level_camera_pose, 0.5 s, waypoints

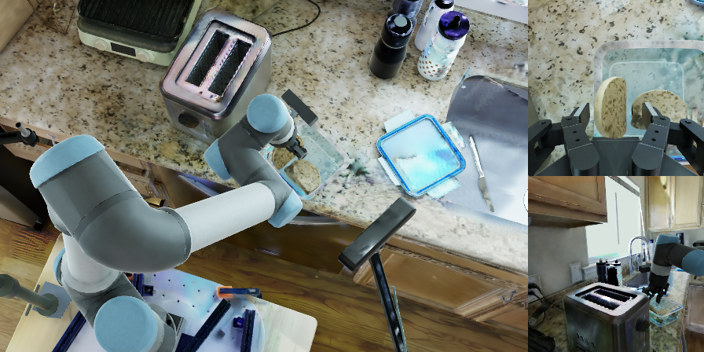R 59 1413 583, 19 97 18, 67 1 -74, 60. Camera 1508, 0 94 33, 100 0 0
R515853396519597518567501426060

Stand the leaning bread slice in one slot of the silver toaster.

R515854396519597518567500426018
